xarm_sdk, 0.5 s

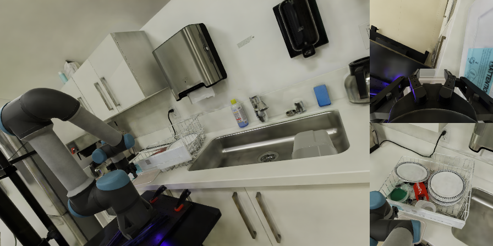R 166 311 202, 0 0 -100, 91 42 1, 67. Camera -191 -807 572, 63 76 -18, 63 -63 -45
arm.set_servo_cartesian([165.8, 310.7, 201.7, 179.6, -0.1, 114.7])
arm.set_gripper_position(667)

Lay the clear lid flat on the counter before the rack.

arm.set_servo_cartesian([163.7, 307.8, 161.6, 179.8, -0.1, 114.8])
arm.set_gripper_position(267)
